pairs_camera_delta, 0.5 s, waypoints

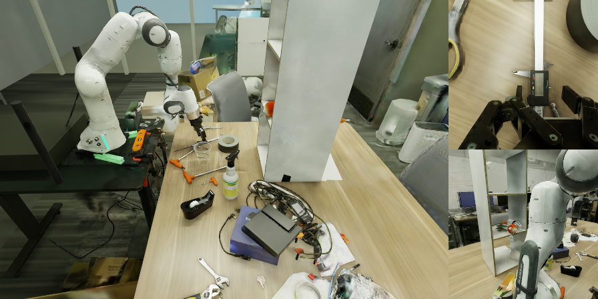R -137 -73 1490, 21 71 67, 48 52 -70, 58. Camera 872, 0 -80 -59

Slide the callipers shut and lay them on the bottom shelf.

position x=+2 y=+23 z=+15 rotation rx=+0.0 ry=-0.5 rz=-0.8 grip=+1
